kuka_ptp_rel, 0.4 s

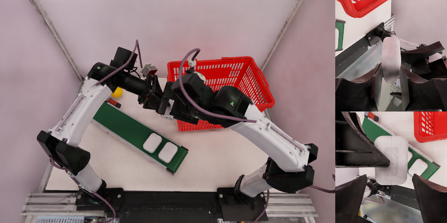R joints 59 87 111 -69 19 61, 211 -7 356, 63 40 -66, 1 -86 -51, 86. L joints -28 97 111 -66 50 -47, 253 13 348, 0 -84 -54, 3 -54 84, 27. Camera -140 -8 872, 56 2 -83, 0 -100 -2

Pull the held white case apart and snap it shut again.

R: PTP_REL {A1 -7.70, A2 -7.05, A3 -6.15, A4 5.56, A5 -16.19, A6 -5.36}
R: GRIP(86.6)
L: PTP_REL {A1 2.52, A2 -6.66, A3 -13.32, A4 13.47, A5 6.33, A6 -4.65}
L: GRIP(0.0)
